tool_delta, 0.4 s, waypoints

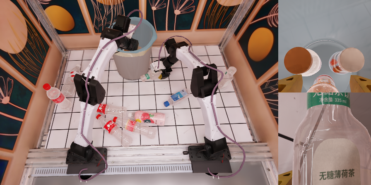R 98 806 588, -51 86 -2, -40 -22 89, 60. L -65 640 663, 22 78 59, 94 0 -35, 49. Camera 855, -2 87 49, 100 2 0

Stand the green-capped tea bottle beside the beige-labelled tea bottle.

R558471378489515526489 L569509360496539478502
